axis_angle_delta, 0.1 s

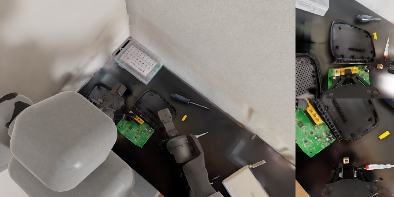R 275 -108 51, 14 24 -96, 87 -50 0, 26. L 271 75 33, 57 -42 -71, 5 -84 54, 0. Camera 76 -156 1224, 23 19 -95, 64 -77 0

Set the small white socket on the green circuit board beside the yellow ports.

right position: -0.2 0.1 0.0; rotation: 0.27 0.21 -0.94 0.7; gripper: 2.7
left position: -0.2 0.1 -0.3; rotation: 0.48 0.86 -0.15 0.7
